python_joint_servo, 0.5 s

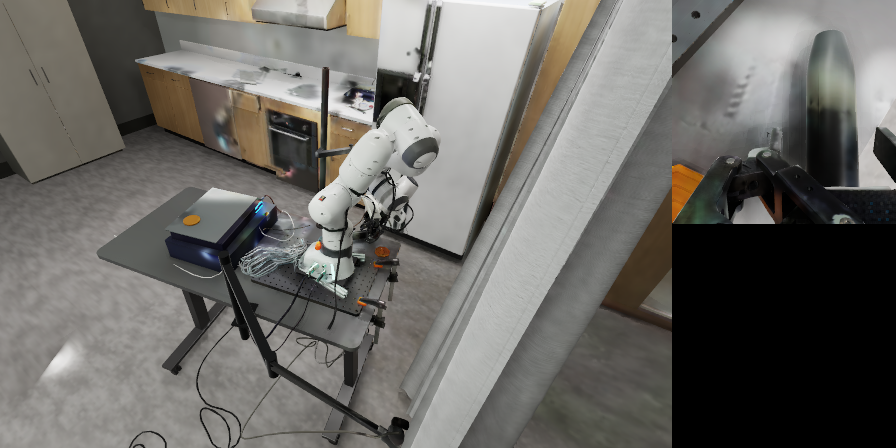R joints -13 29 63 -165 -17 153 30, -257 26 17, 13 -50 -86, -79 -58 22, 70. Camera 932 363 1027, -73 -29 -61, -37 93 0
arm.servo_j([-0.224, 0.506, 1.101, -2.876, -0.299, 2.672, 0.530])
arm.gripper.move(0.070)

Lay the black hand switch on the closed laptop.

arm.servo_j([-0.195, 0.544, 1.052, -2.884, -0.340, 2.704, 0.561])
arm.gripper.move(0.030)
